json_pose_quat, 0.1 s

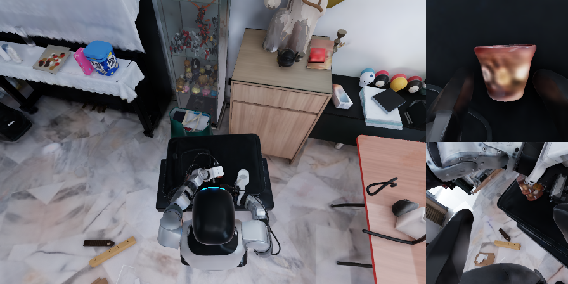R 230 -34 821, 42 89 -15, 70 -43 -58, 69. L 361 -20 719, 35 -47 -81, -93 -24 -26, 50. Camera -134 -16 1846, 53 1 -85, -1 -100 -2
{"right": {"position": [0.230, -0.034, 0.821], "rotation": [0.500, -0.735, -0.191, -0.416], "gripper": 0.069}, "left": {"position": [0.361, -0.020, 0.719], "rotation": [0.071, 0.729, -0.612, 0.299], "gripper": 0.050}}

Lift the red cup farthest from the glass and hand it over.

{"right": {"rotation": [0.499, -0.735, -0.191, -0.416]}, "left": {"rotation": [0.070, 0.729, -0.612, 0.299], "gripper": 0.048}}
